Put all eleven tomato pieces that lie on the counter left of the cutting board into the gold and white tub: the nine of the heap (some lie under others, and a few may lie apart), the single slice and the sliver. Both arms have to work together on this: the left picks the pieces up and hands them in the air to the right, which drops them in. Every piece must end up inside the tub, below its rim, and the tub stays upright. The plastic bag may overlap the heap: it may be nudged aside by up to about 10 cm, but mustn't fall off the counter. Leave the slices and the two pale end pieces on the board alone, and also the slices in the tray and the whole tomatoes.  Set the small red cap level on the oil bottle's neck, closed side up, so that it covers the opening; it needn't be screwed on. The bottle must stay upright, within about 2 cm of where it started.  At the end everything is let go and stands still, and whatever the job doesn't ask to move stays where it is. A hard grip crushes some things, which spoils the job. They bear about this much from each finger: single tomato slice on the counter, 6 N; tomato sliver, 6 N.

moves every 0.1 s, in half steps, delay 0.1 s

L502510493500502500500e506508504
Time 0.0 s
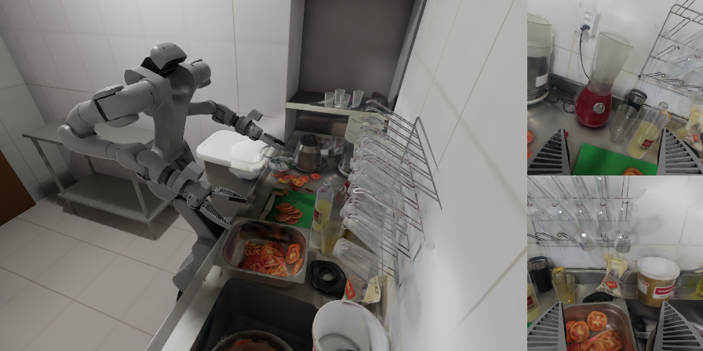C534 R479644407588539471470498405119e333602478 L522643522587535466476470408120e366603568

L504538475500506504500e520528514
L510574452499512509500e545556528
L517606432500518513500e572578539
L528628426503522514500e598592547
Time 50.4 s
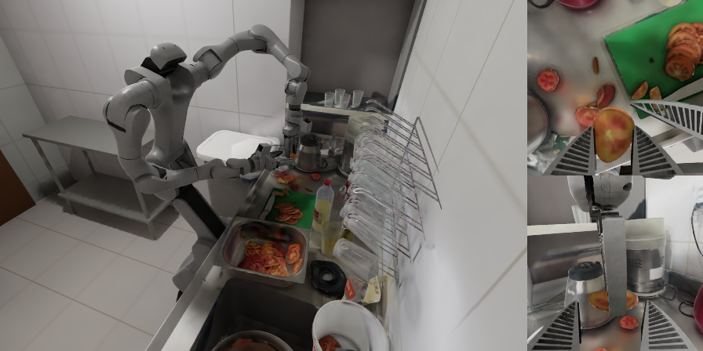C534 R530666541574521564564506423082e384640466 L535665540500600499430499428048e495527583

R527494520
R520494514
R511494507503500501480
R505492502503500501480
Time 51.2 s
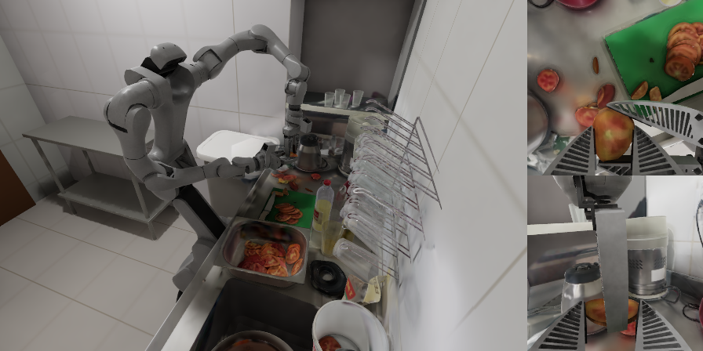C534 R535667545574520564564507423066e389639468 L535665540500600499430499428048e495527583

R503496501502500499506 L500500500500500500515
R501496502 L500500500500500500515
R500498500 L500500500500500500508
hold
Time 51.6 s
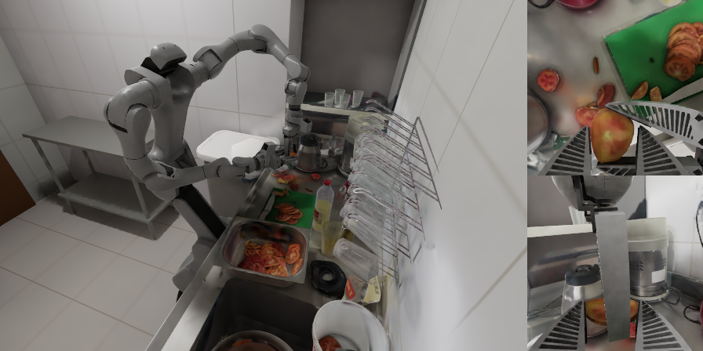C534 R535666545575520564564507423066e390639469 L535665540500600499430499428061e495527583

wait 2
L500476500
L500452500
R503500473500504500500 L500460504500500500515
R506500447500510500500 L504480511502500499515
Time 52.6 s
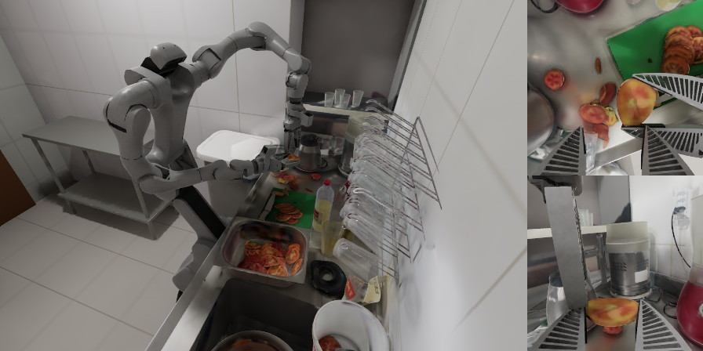C534 R537665532579519558558507419066e386640466 L535658541499600499430499429076e492524585

R502508435499512503500 L513488512
R502508435499510503500 L511494513
R503508435499510503500 L507520512502506499500
R502508437499510503500 L507544508502512499500
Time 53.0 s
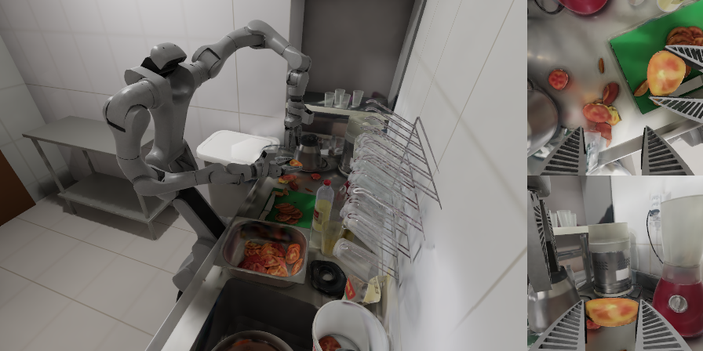C534 R539665518583520552551506414066e383641464 L537657543501600499429500429076e492523585

R500508438499510503500 L502560499501512502500
R502508437498512501500 L498566494499512503500
R502506437498512501500 L498566494501512502500
R502502437500510500500 L498564494501512502500
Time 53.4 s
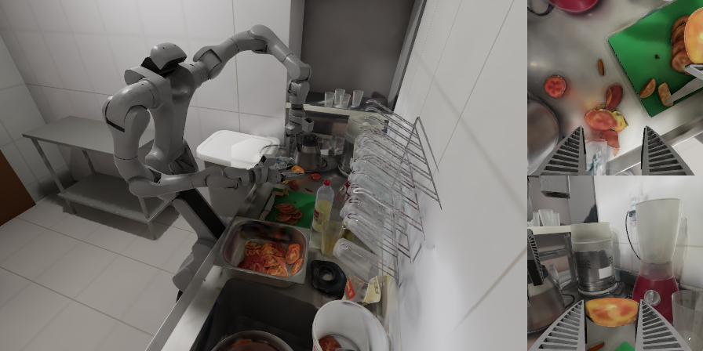C534 R540666505587521545545506411066e381641462 L539667544501600499423500436076e496528583

R504502437501510502500 L500564496501512502500
R504502437499510503500 L500564496500512500500
R502504437499510503500 L501564497500512500500
R502506437498512501500 L500564496501510502500
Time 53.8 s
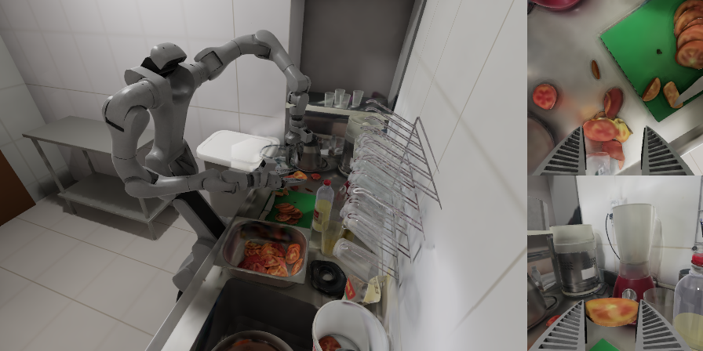C534 R541666492590521538538506408066e379641461 L539680542501600499418500443076e501533579

R502508437498512501500 L503564497501510502500
R504502437500510500500 L504564499500512500500e522542483
R503500463500506500500 L500540500500506500500e511528496
R501500470500506500500 L494536502501504502500
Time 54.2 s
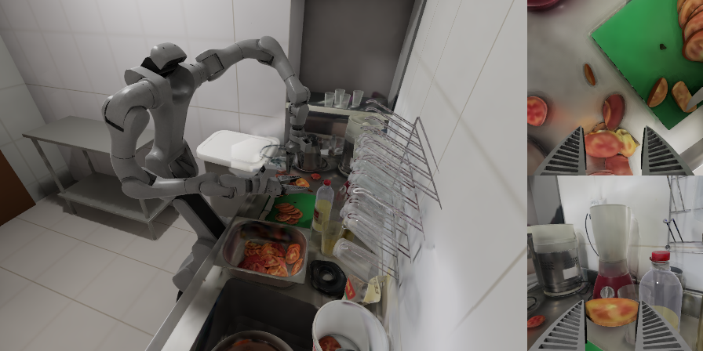C534 R542667480592521531531505405066e378641460 L540691541501600499414500450076e505540575

R501500463500506500500 L504538499500506500500
R502500459500506500500 L504540499500508500500
R501500478 L500524500
R501500485498504501500 L500516500
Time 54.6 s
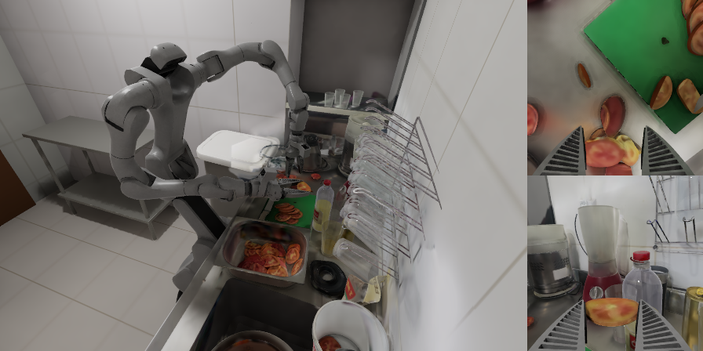C534 R543667473594521528528505404066e378641459 L540698541501600499412500453076e507544573

R501498480 L504514500
R500502477499504503500 L504514500500502500500
R500506483 L503512501
R500506487501502502500 L503510501
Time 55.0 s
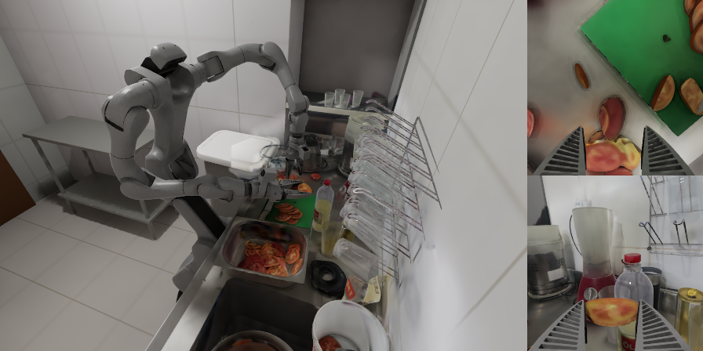C534 R543666470594522526526504403066e378641459 L541700541500600499411500454076e508545572

R500504487 L503508501500502500500
R500504487500502500500 L504508500
R500504487 L503508501
R500504489500504500500 L503506501
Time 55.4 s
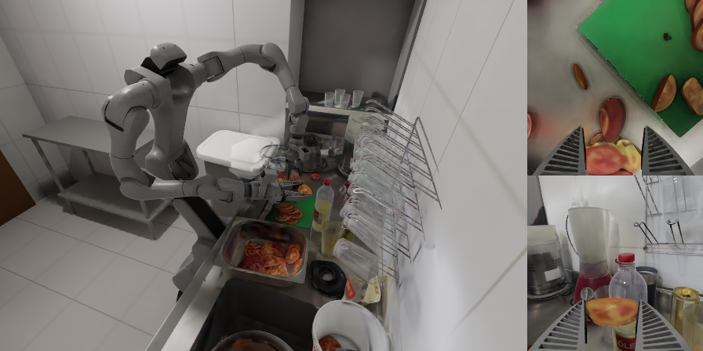C534 R543666467594522525525505403066e378641458 L541702541500600499411500455076e509546571

R500504494 L504504500
R499504498 L504502500
R498504501
R498504501
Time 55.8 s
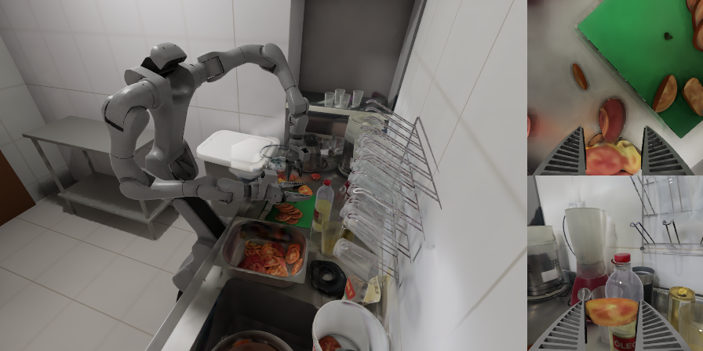C534 R544666466595521524523505403066e378641459 L541702541500600499411500455076e509547571

hold
hold
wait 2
R503500473498504501500 L502516499500500500476
R504500447498508501500 L502534499500500500476
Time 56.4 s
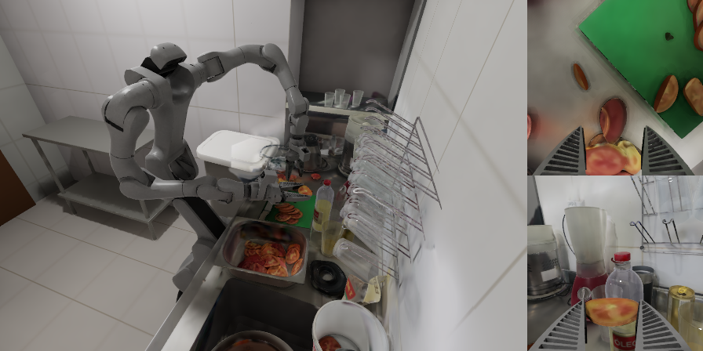C534 R543667466595522523523505403066e378641459 L541703541501600499411500455069e509547571

R507500433498510501500 L498540501502500499491
R506500436501510502500 L498538501
R505500434501510502500 L498534501
R507498433500510500500 L496532501
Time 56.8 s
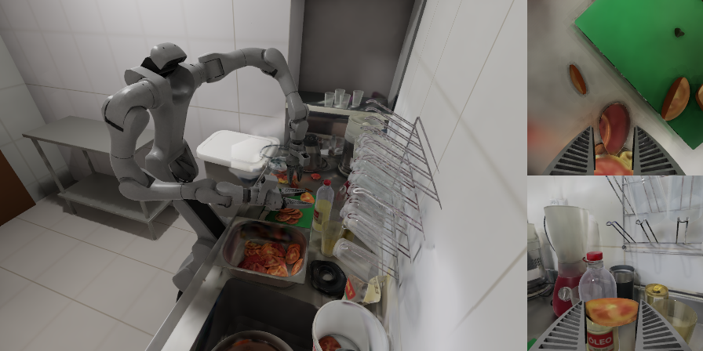C534 R544667453596523516516503401066e379641458 L542710540501600499410501455051e511552568

R507496461502506499500 L496520501
R505498468502506499500 L499514503
R504498460500508500500 L501512502
R506496457500506500500 L500512500
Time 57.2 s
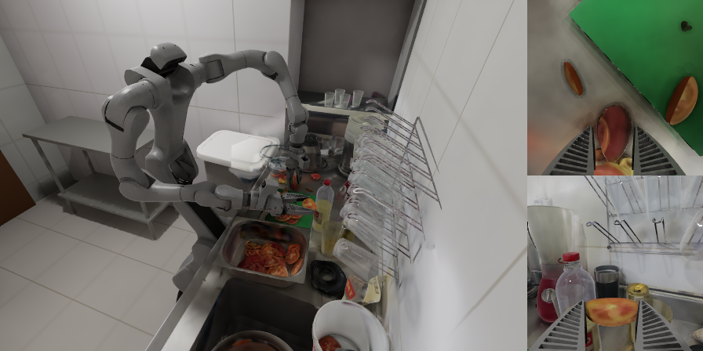C534 R545667444597523511511503401066e380642457 L541714541501600499411501455051e512555566

R504496475 L500508500
R504500482500502500500 L500506500
R503502480501504502500 L498504501
R502500478 L498504501
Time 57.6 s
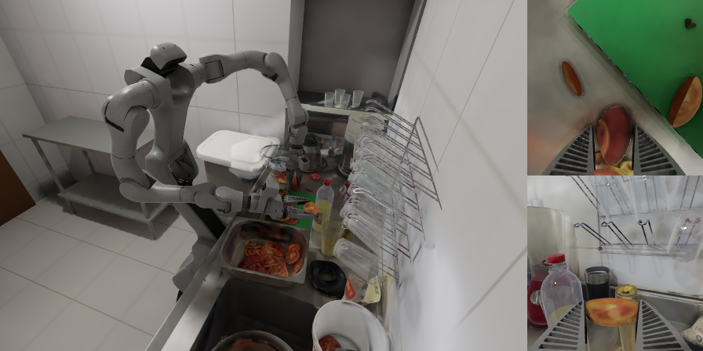C534 R546667439597523508508503400066e381642456 L541715541501600499411501455051e512556566

R503498480
R503498484502502499500
R501500487 L502502499
R501498487502502499500
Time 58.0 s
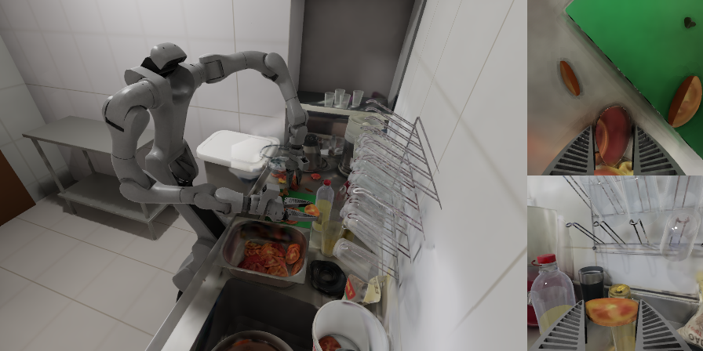C534 R546667436597523507506503400066e382642456 L541716541501600499411500455051e512556566

R503496486 L500502500
R504496488500502500500 L500502500
R504494492
R500496496
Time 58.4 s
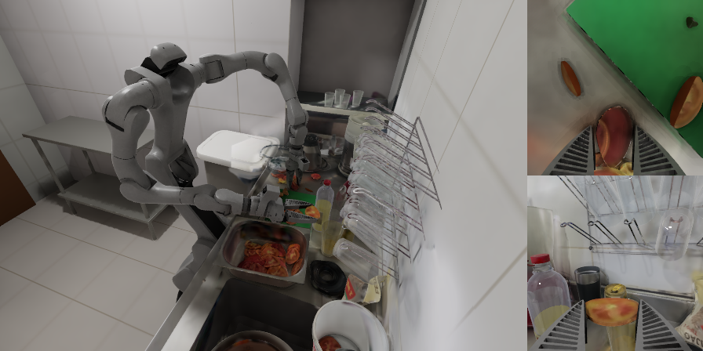C534 R546667434597523506505503400066e382642455 L541716541501600500411501455051e512556565

hold
hold
hold
R504500471500506500500 L500500500498498501490
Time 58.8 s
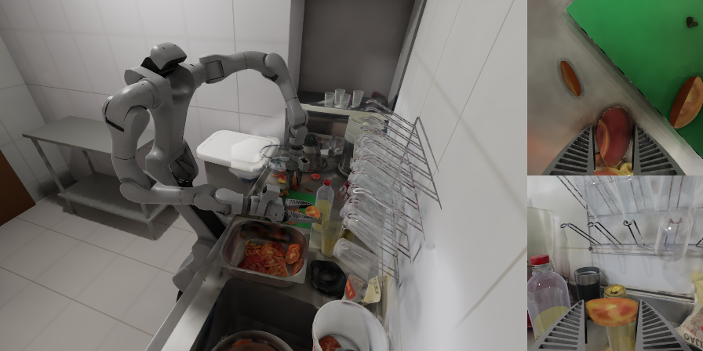C534 R547667434597523506505503400066e383642455 L541716541501600500411501455051e512556565

R505500445500510500500 L500500500498498501490
R507500438500510500500 L498500501501500502495
R507500438500510500500
R507502438500510500500
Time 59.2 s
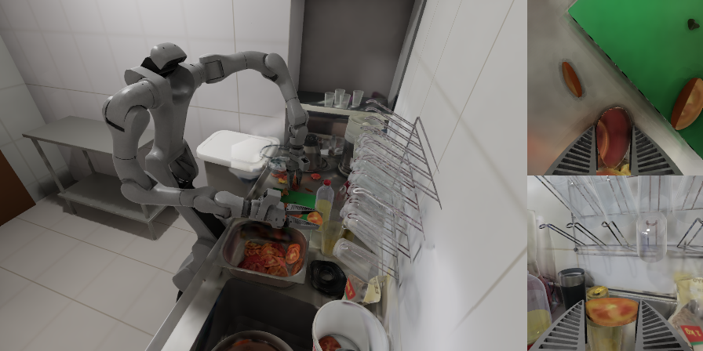C534 R547667423597523499499502400066e385643454 L542716540501600499411501455044e512556565

R509500437500510500500 L497500503
R508500435500510500500 L497476503
R506500436502510499500 L499452503
R507500438503510501500 L499434498500498500500
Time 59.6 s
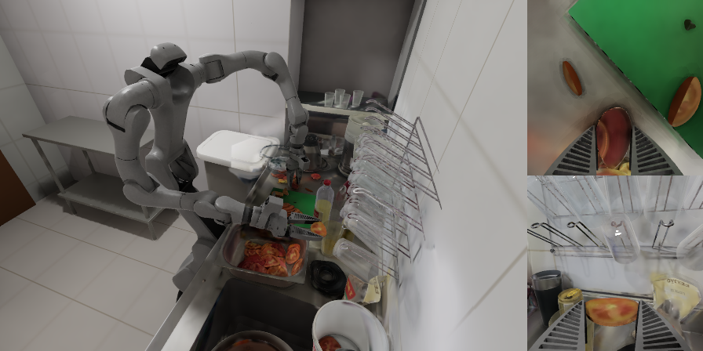C534 R549667410597523492492501400066e388644452 L541714541500600500411500455044e512554566

R509500437500510500500 L499428496499494498500
R508500446500510500500 L497424499499490498500e476460545
R507496455500508500500 L496424500499486498500
R506496459500506500500 L492426501500484500500
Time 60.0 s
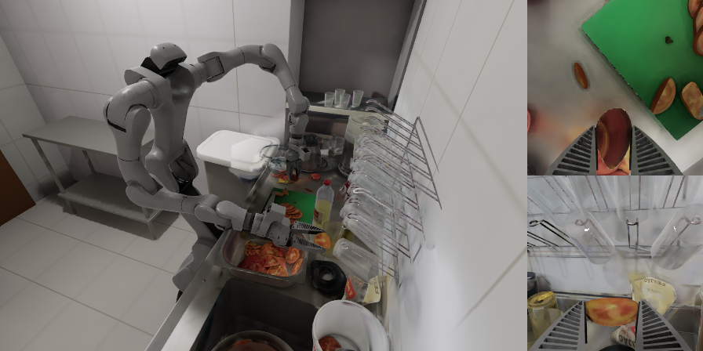C534 R550667398596523485485501401066e392644450 L540700540500600499414500450044e508546573

R503500473 L497450499500490500500
R503500473502504499500 L501448497501492497500
R504502464502506499500 L493436498501486497500
R506500457500508500500 L492424496499484498500e471474536
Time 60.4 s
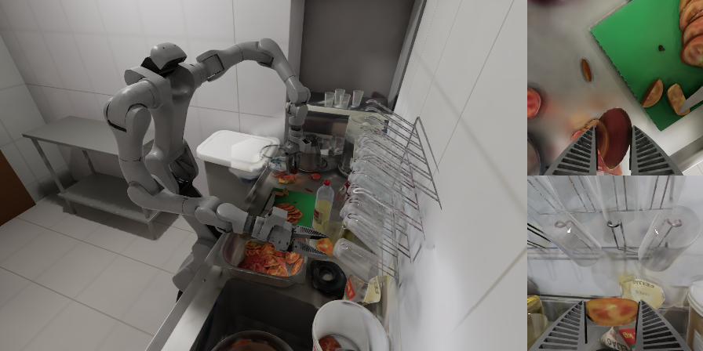C534 R550667391596524482481501402066e394644449 L538688540500600499419500442044e504541578

R505496473 L499450498499492498500
R504496471500504500500 L496452501499492498500
R504500460500506500500 L491438499502486499500
R506502457500508500500 L496432500501486497500
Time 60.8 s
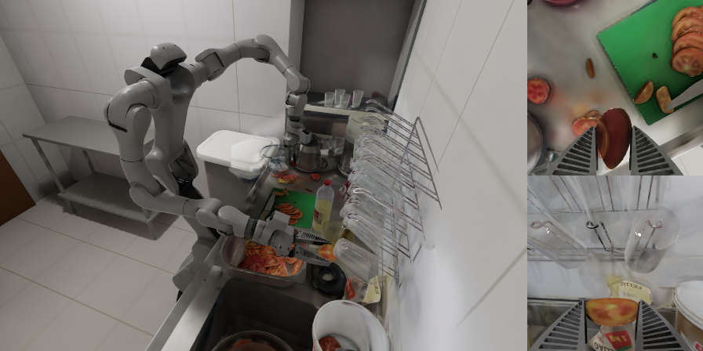C534 R551667385595523478477500403066e397644447 L536677539500600499425499434044e499536584

R506500449500508500500 L499442503501490497500
R507496440499510498500 L496448501499490498500
R508494435499510498500 L500468500
R508492435499510498500 L504488500e498478488
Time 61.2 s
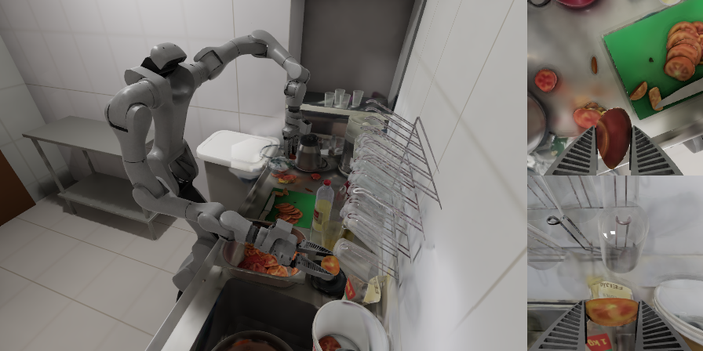C534 R552668374593524472471500404066e401644445 L534666539501600499431499428044e496531586

R509492433499510498500 Le502480482
R510494434499510498500 L513492495
R510492434499510498500 L510496498
R510492434499510498500 L506500500
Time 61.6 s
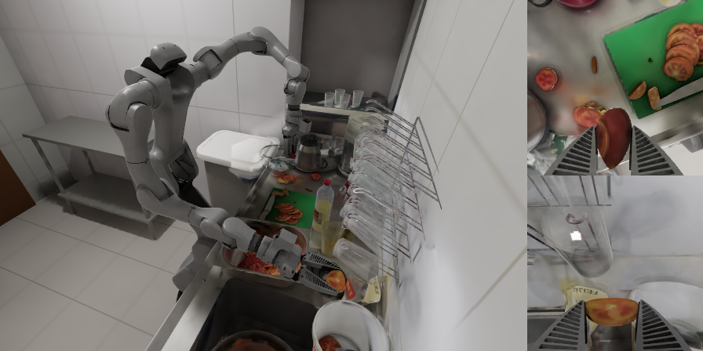C534 R553668360590524465464499407066e407643441 L534665539500600499431499428044e495529585

R509492433499510498500 L503502503
R507490433499512498500 L503500503e501488487
R507490433499512498500 Le503486486
R510492434499510498500 L507494495
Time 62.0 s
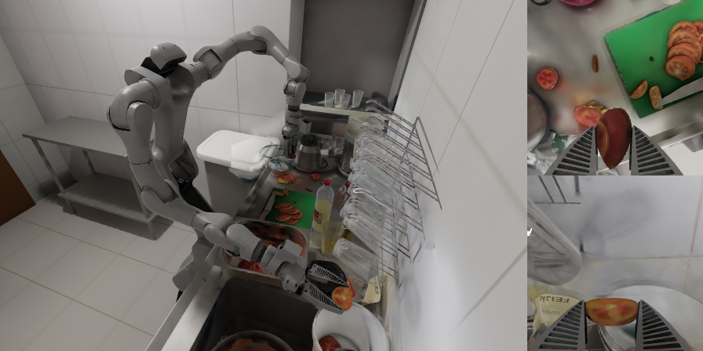C534 R554668347587524458457499410066e413642437 L534665540501600499431500428044e495528584

R509492433499510498500
R509490433499510498500
R508490442499510498500
R506490449497508499500
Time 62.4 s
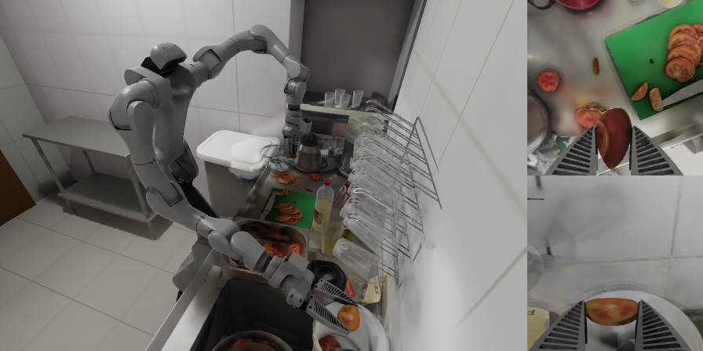C534 R556669334584524452450499413066e420640433 L535665539501600499431500428044e495527584

R506492470497504499535
R501492487499502498535
R500494494500500500519
R500494496
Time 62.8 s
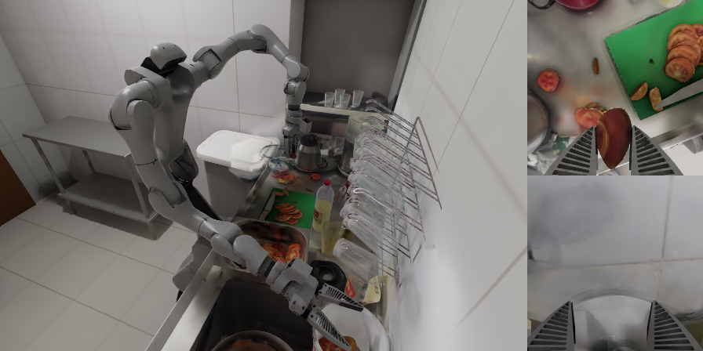C534 R556668329583523449448499415098e423639430 L535665539501600499431500428044e495527584

R501496497
hold
hold
R474496516
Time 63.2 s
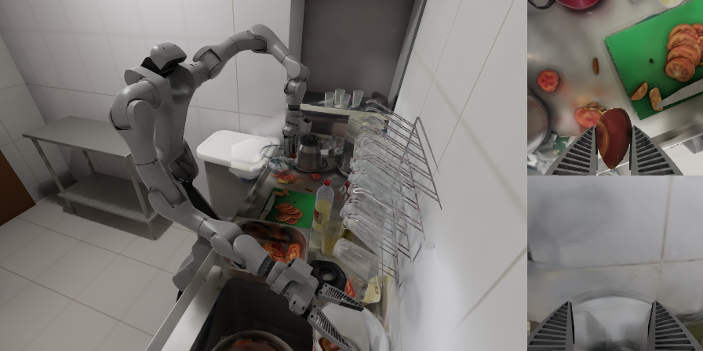C534 R556668329583523449448499415099e422639431 L535665539501600499431500428044e495527584

R450494531
R441506537
R460510525
R467510521
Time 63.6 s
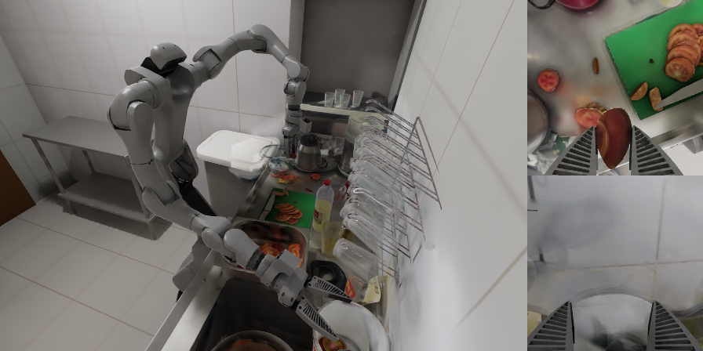C534 R549665334583523449448498414099e414642435 L535665539501600499431500428044e495527584

R469504520
R468506518
R474506516
R479506512
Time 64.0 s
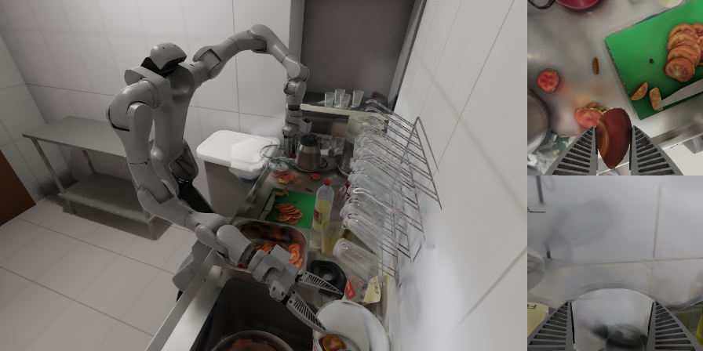C534 R543665337583523449448498414099e409643438 L535665539501600499431500428044e495527584

R483506511
R484506508
R486506507
R488506507
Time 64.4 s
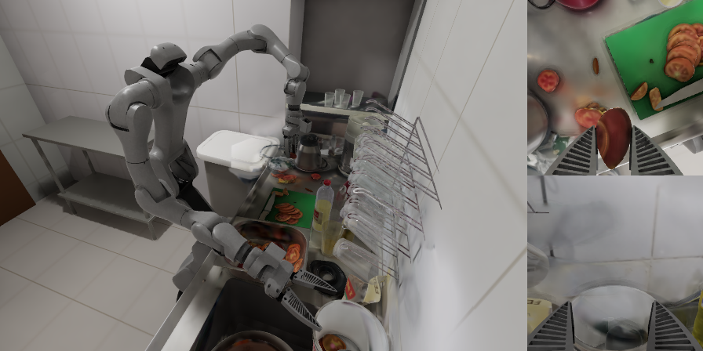C534 R541665339583523449448498414099e406644440 L535665539501600499431500428044e495527584

R488504507
R488504507
R491504505
R494506502
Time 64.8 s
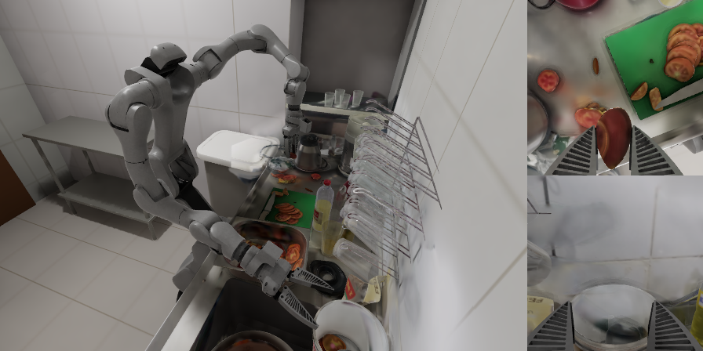C534 R539665340583523449448498414099e404644441 L535665539501600499431500428044e495527584

R498506501
R498504501
R498504501
R498504501
R498504501
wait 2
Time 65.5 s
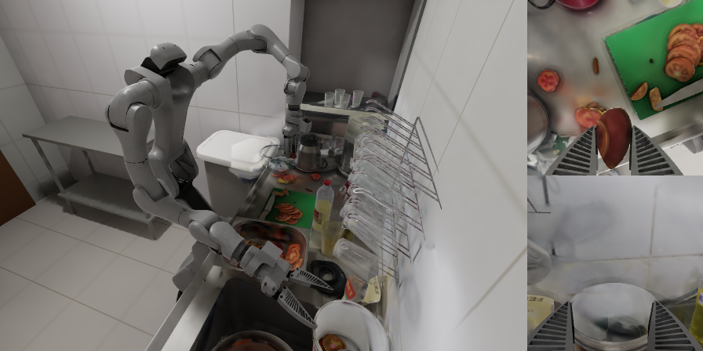C534 R538665340583523449448498414099e403644441 L535665539501600499431500428044e495527584

hold
R508502516498496501500e497500503
R528502564496486501500e488502509
R554502634493472503500e474502516
R566500695490458502500e460502519
R564506752491448503500e451502523
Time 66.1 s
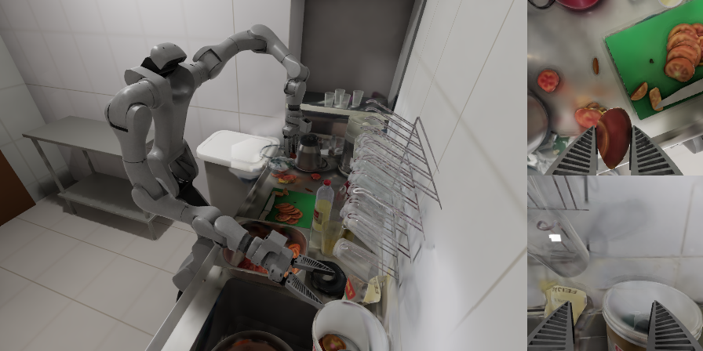C534 R546667360589523461461496408099e400644444 L535665539501600499431500428044e495527584

R546514801491440503500e440500527
R515516838493436503500e432496530
R476514861496432501500e426492530
R474506710498460501500e454494515
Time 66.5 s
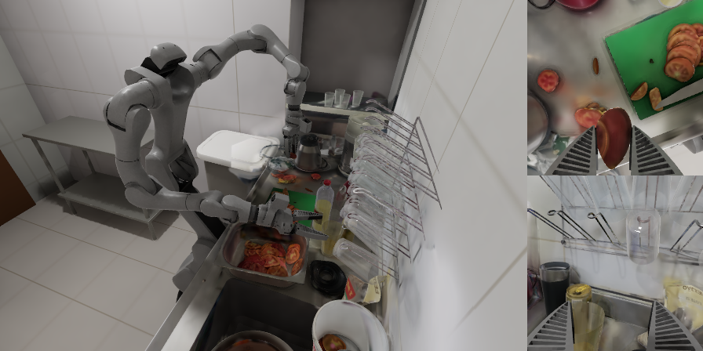C534 R552670427597525503505491400099e389644449 L535665539501600499431500428044e495527584

R451502708500462500500e454492515
R416492798504446499500e437486521
R433492700504462499500e456490514
R423486672504466499500e459488511
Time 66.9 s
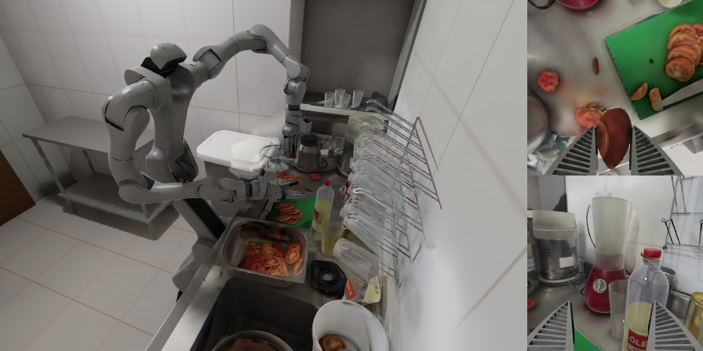C534 R540670478591524534536494407099e377642453 L535665539501600499431500428044e495527584

R391472730507456497500e447484513
R375464728509456497500e445482514
R398468657506468498500e459484509
R436478592504482499500e474490505
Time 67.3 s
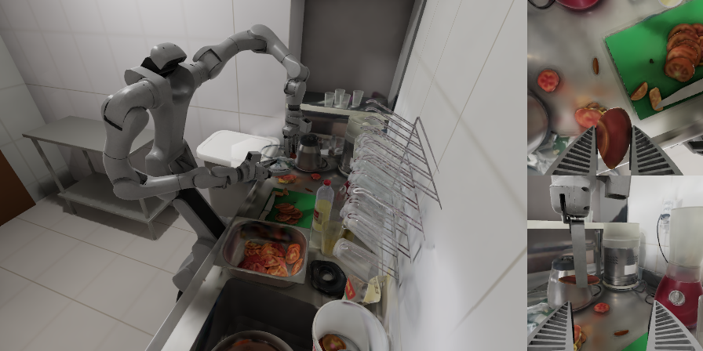C534 R519664518578521559560498420099e369639456 L535665539501600499431500428044e495527584

R475492535501492497500e489496500
R492498507
hold
hold
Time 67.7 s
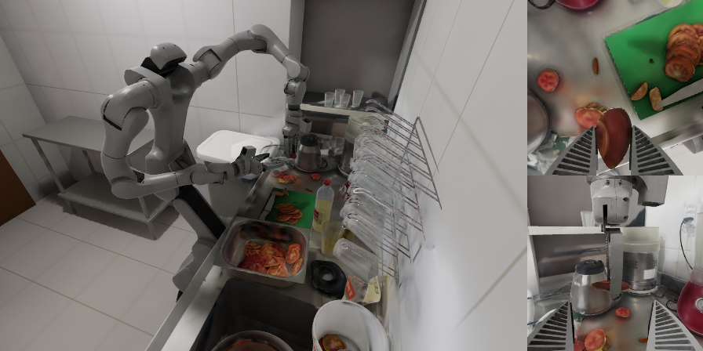C534 R513662526575520563565499424099e366638456 L535665539501600499431500428044e495527584

hold
hold
hold
hold
hold
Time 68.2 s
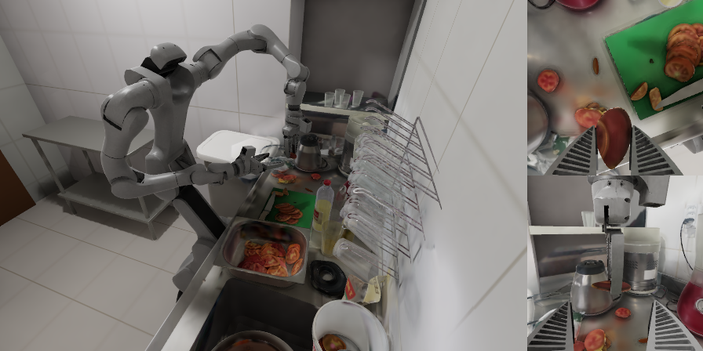C534 R513662526575519564565498424099e367638457 L535665539501600499431500428044e495527584

R516504515501500502490
R535508530503502503490
R544508537
R546508536503502503500
R546506536
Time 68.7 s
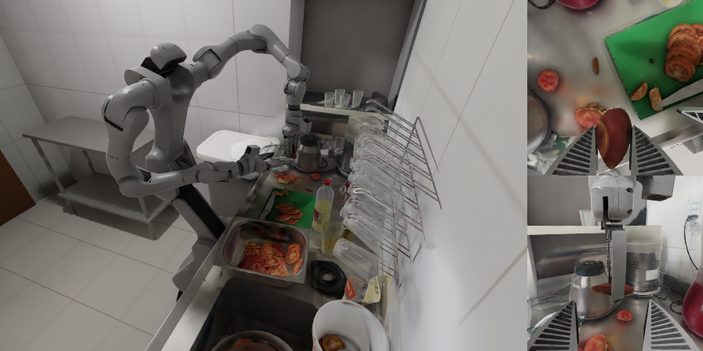C534 R519664532575519563565501424088e372639460 L535665539501600499431500428044e495527584

R546506536503500503500
R545506535503500503500
R543504535503502503500
R537502531
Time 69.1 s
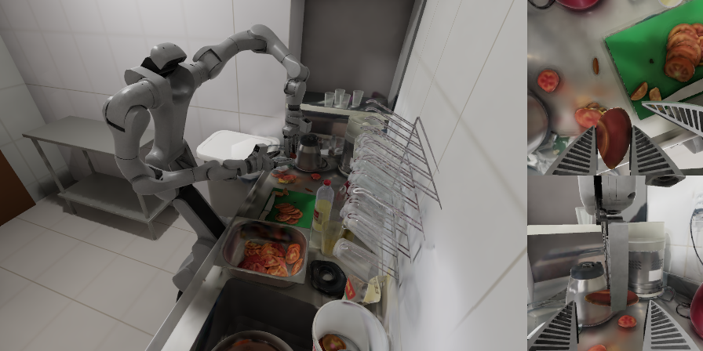C534 R527665539575519564564503423088e381640465 L535665539501600499431500428044e495527584

R531502525
R524502519
R519498516
R510496509502500499484
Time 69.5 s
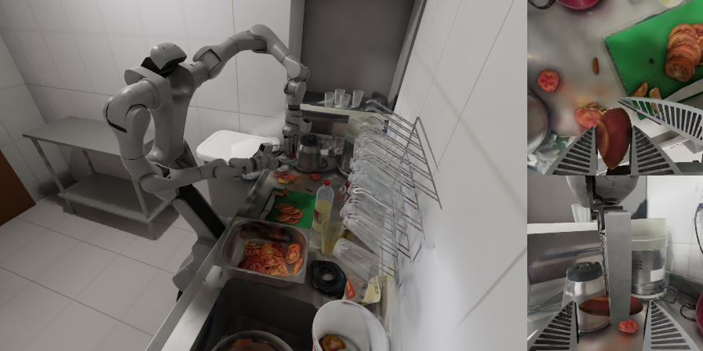C534 R533667543575520563564504423088e386640467 L535665539501600499431500428044e495527584

R504494505502500499484
R501496504500500500493
R503496503500500500495
R503496503500500500495
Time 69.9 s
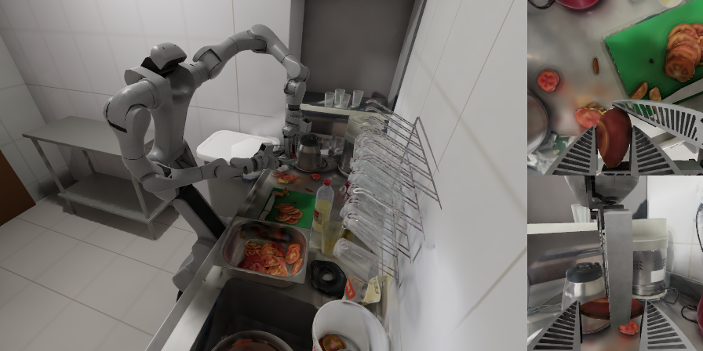C534 R533667544575520563564504423079e387640468 L535665539501600499431500428044e495527584

R501496502500500500495
R501496502500500500505 L499500498501500502515
L499500498501500502515
L498500501500500500509
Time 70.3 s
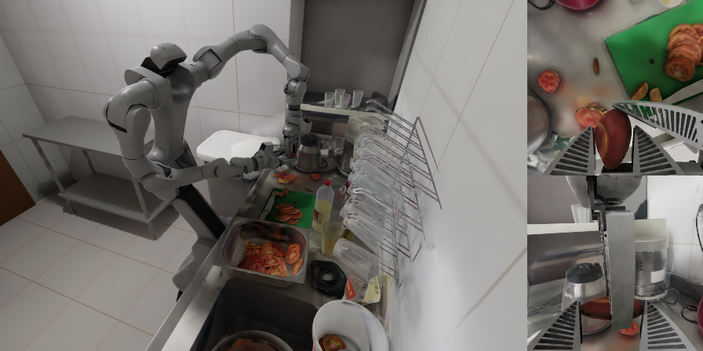C534 R534666544575520563564504423079e388639468 L535665539501600499430500428053e495527583

hold
hold
hold
hold
